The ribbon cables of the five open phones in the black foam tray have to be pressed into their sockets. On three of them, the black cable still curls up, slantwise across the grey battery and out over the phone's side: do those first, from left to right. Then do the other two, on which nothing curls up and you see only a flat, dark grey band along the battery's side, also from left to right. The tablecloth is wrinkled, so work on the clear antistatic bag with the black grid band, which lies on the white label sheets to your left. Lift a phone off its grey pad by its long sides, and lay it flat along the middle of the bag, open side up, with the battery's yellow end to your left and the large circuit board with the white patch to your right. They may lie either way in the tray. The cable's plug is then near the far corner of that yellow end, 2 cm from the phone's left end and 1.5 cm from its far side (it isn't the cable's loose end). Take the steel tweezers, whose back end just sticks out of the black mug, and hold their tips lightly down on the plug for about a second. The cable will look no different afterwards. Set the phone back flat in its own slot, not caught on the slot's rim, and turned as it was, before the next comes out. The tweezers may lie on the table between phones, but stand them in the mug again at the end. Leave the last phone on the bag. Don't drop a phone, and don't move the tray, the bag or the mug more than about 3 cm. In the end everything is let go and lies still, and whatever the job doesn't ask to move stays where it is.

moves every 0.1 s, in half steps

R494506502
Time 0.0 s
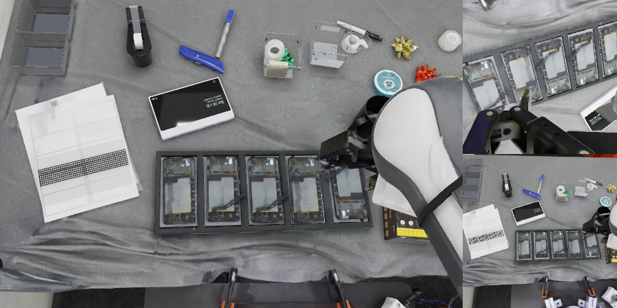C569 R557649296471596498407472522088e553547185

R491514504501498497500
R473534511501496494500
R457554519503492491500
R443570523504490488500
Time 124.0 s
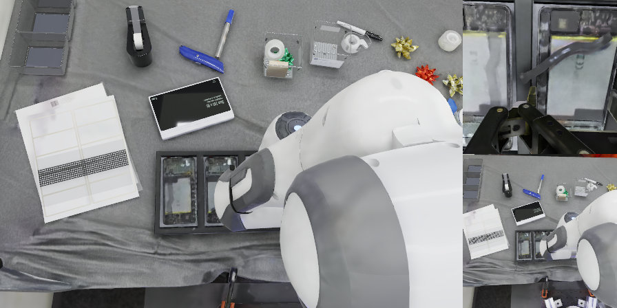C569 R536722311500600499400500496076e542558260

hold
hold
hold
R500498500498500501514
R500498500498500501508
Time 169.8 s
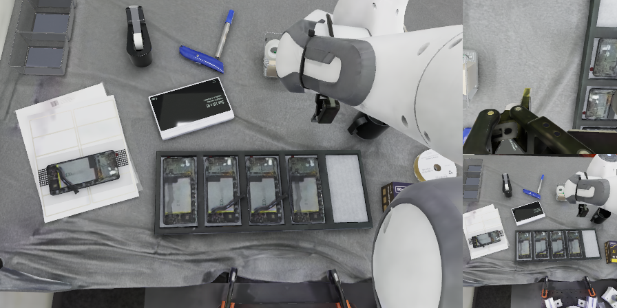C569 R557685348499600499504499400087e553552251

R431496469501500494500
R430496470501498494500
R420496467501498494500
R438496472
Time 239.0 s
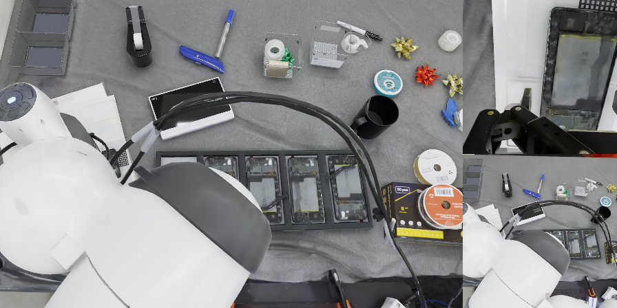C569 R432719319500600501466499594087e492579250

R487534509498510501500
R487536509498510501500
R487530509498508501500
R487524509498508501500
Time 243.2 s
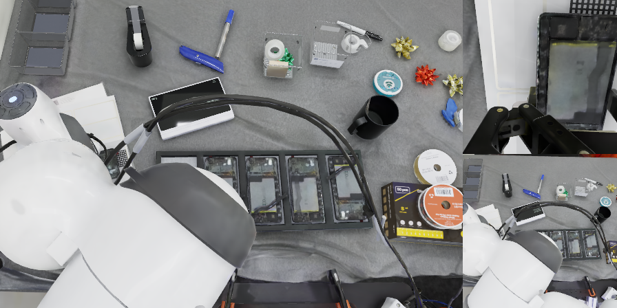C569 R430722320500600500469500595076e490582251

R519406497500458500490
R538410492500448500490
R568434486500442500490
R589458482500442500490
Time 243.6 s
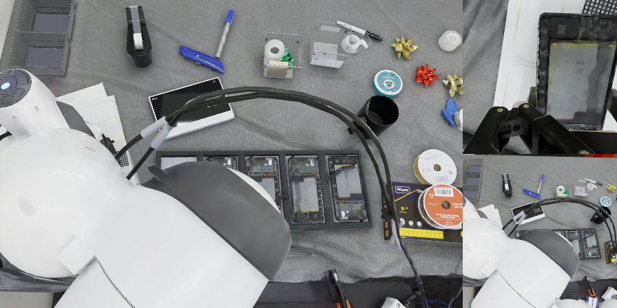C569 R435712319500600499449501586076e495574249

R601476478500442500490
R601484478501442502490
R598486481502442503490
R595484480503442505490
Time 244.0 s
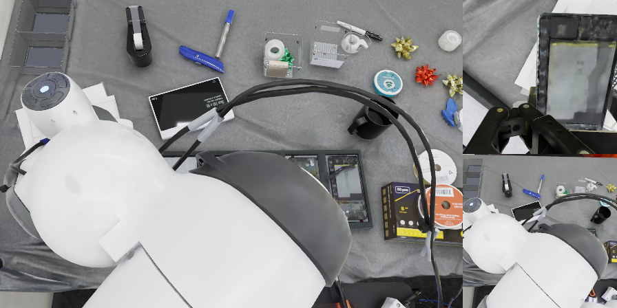C569 R450711316502600497428504569076e503567249

R592484482504442507490
R590482481506442506490
R592482482506442506490
R592482482506442506490
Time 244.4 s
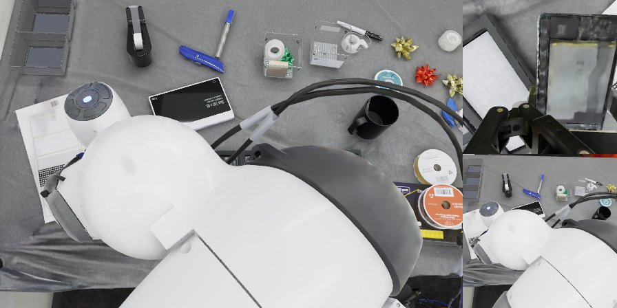C569 R463711313502600497414503551076e510562249

R590482483504442507490
R590482483506442506490
R587484486506444506490
R577486489506446506490
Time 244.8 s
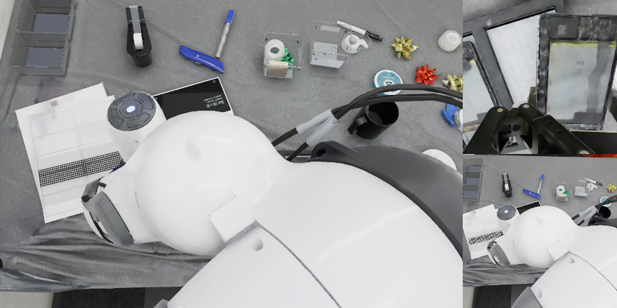C569 R479711309501600496403502524076e518557249

R558486493505456504490
R536500500505462504490
R518510505508466504490
R507518507508470504490
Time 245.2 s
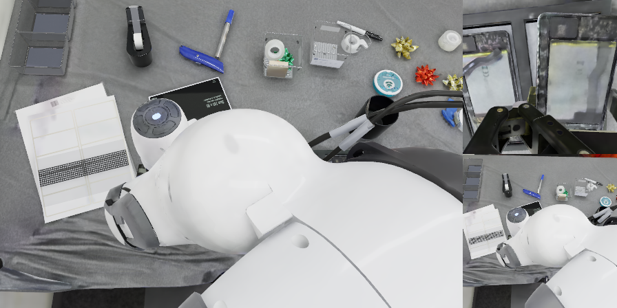C569 R486712306501600496400502507076e522556249

R504522509508472504490
R502522513505476504490
R498524518505482504490
R494522521505488504490
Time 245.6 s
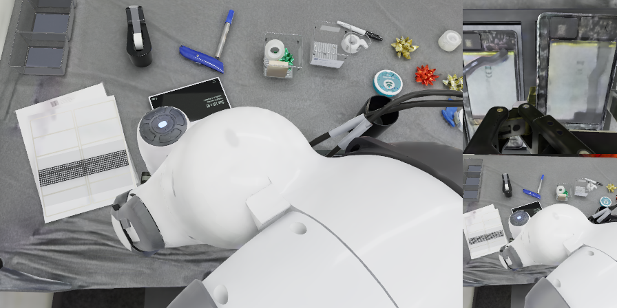C569 R488715305501600496400501499076e522557251

R493524522507492503490
R491524523507492503490
R488518522507492503490
R488512525507494503490
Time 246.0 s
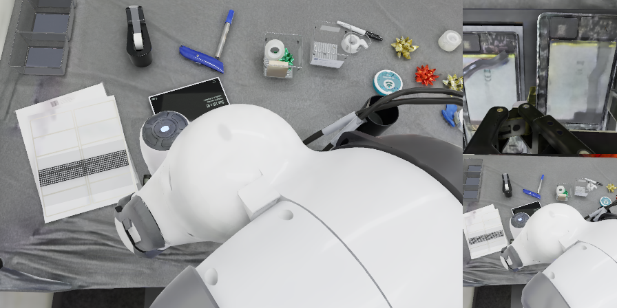C569 R488717305501600497400501499076e521558252

R488508525505494504490
R486504526505494504490
R486504526505494504490
R486504526507494503490
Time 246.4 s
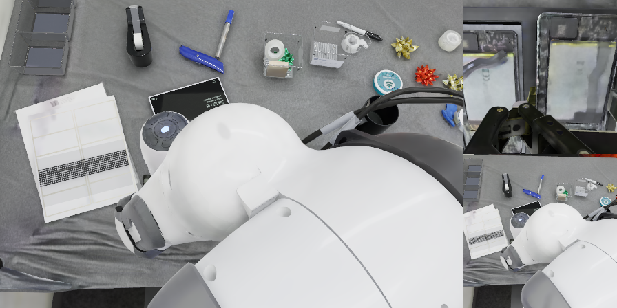C569 R488718305501600497400501498076e521558253

R489504524504494502490
R494504516
R497504509
R499502503
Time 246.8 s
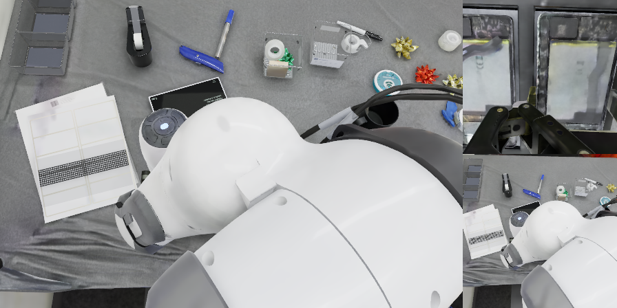C569 R487718308500600499400500496076e521559254

hold
hold
R501498497
R501496497
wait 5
R502502499
R502508499
R502514499
R502520499
R503522501
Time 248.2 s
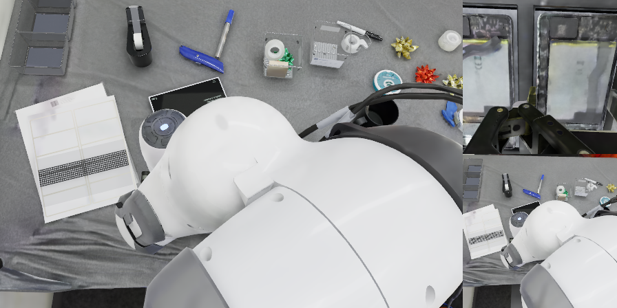C569 R487719308500600499400500495076e521560255

R501520502
R501516502
R499512503
R499510503
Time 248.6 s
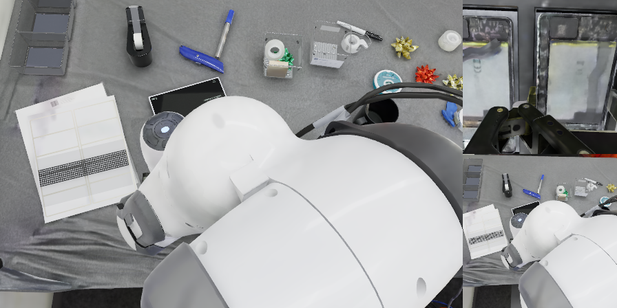C569 R487720308500600498400500495076e520561256

R499508506
R499508503
R499506503
R499504503
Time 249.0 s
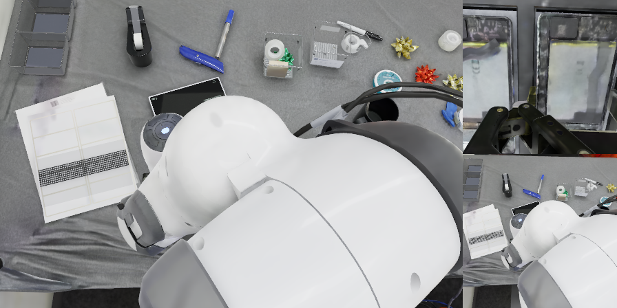C569 R487721308500600499400500495076e520561256

R499502503
hold
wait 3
R501500502500500500514
R501500502500500500508
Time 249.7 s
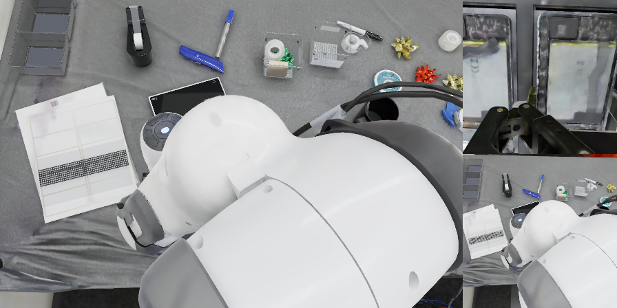C569 R487721308500600499400500495079e519561256

R501500502500500500508
hold
R502478499
R502454496
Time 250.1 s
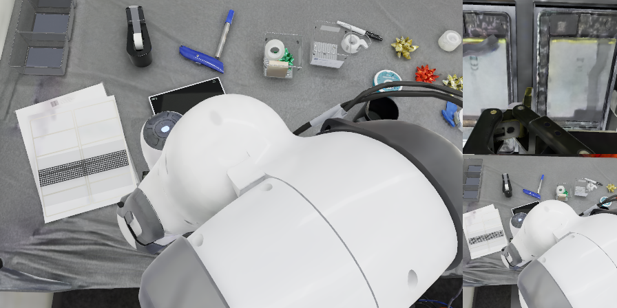C569 R486721309500600499400500496083e520561256

R527442497
R553436493
R585446487
R605460481
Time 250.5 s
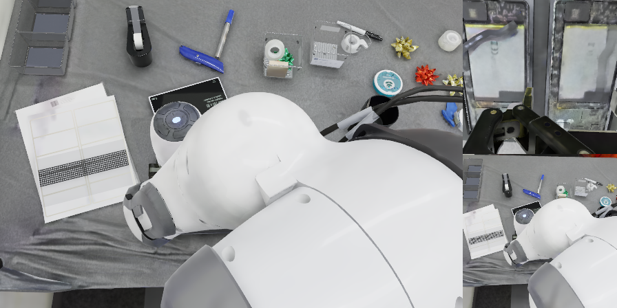C569 R492716312499600501400499496083e524558254

R611472476
R610480474
R604482476497502499500
R599482479
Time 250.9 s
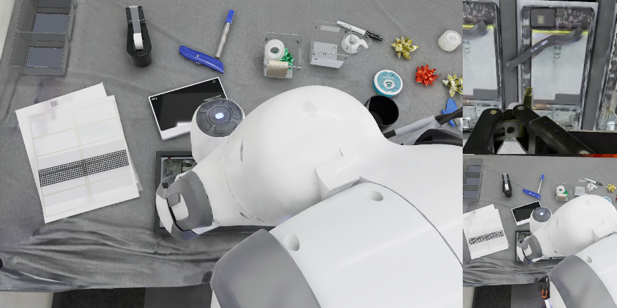C569 R509715311501600499400500496083e531555253

R596482482
R596482482
R596484482
R597484483
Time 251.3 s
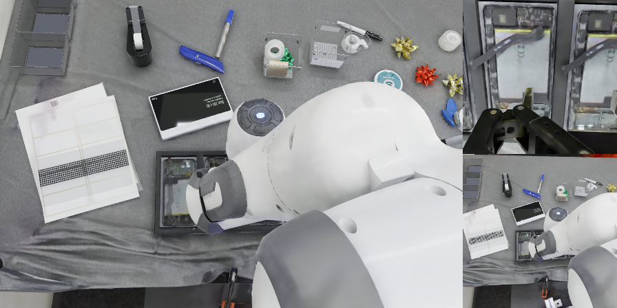C569 R524715312501600498400500496083e537554253

R595484484
R594484486
R594484486
R592484487
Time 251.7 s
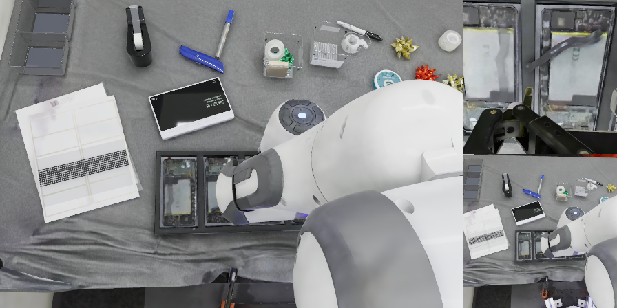C569 R537715312500600498400500496083e542553253

R592484487501502502500
R592488487
R588490487
R578492487
